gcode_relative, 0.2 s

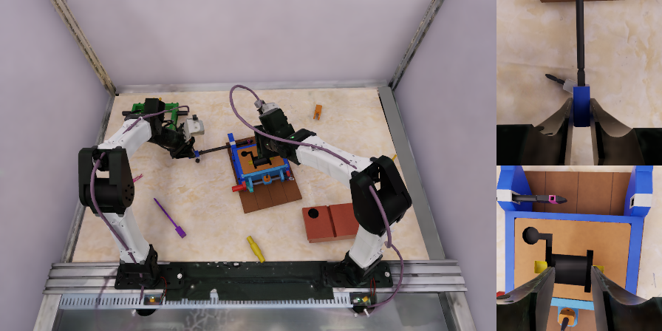R 379 -46 111, 62 29 -73, 30 -95 -12, 36. L 394 198 72, 17 -68 -71, -97 -24 0, 16. Camera -159 -17 945, 49 3 -87, 0 -100 -3

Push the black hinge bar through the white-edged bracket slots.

T1 G91 G1 X0.0 Y0.0 Z0.0 A0.0 B0.0 C0.0 S36.4
T2 G91 G1 X0.8 Y-3.5 Z0.0 A0.0 B0.0 C0.0 S0.0
